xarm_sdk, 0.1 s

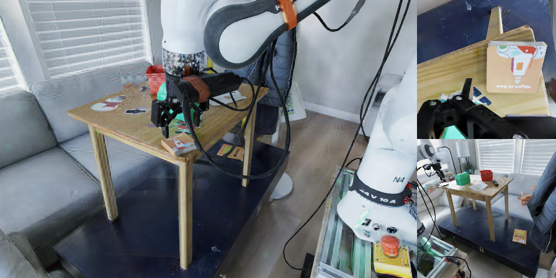R 481 238 46, 14 -7 -99, 37 93 -1, 87. Camera 137 678 361, 44 -73 -52, -86 -51 1
arm.set_servo_cartesian([481.0, 237.7, 45.6, -179.2, 8.8, 158.2])
arm.set_gripper_position(850)

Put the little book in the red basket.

arm.set_servo_cartesian([480.4, 246.6, 51.9, -180.0, 8.9, 156.9])
